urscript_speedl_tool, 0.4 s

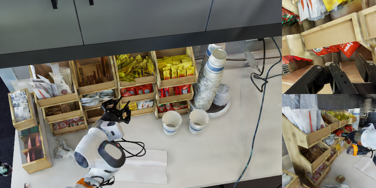R -71 1117 704, 41 24 88, -86 -23 46, 34. Camera 1323, 0 83 55, 100 0 0

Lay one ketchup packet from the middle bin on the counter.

speedl(in_tool([0.000, 0.000, 0.001, 0.00, 0.00, 0.00]), a=5)
rq_move(156)
